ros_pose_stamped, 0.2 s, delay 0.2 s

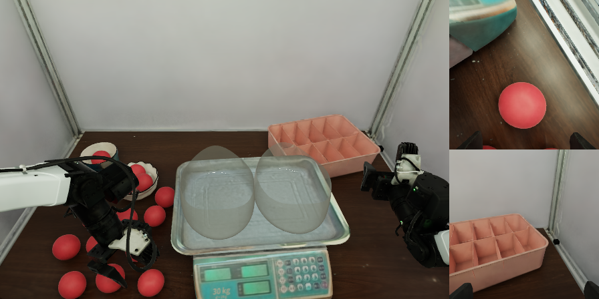R 365 -404 162, 99 -14 -7, -13 -99 3, 95. L 149 198 76, -26 -41 -87, -86 51 2, 77. Camera -162 14 657, 77 -1 -64, -1 -100 0
right_pose: {position: {x: 0.3648, y: -0.4036, z: 0.1617}, orientation: {x: 0.731, y: -0.038, z: 0.679, w: 0.057}}
right_gripper: {position: 0.0948}
left_pose: {position: {x: 0.1485, y: 0.1981, z: 0.0756}, orientation: {x: 0.482, y: -0.839, z: 0.117, w: 0.224}}
left_gripper: {position: 0.0768}

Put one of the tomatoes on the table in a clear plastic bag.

right_pose: {position: {x: 0.3648, y: -0.4036, z: 0.1618}, orientation: {x: 0.731, y: -0.038, z: 0.679, w: 0.057}}
left_pose: {position: {x: 0.1402, y: 0.1777, z: 0.0350}, orientation: {x: 0.487, y: -0.835, z: 0.123, w: 0.224}}
left_gripper: {position: 0.0761}
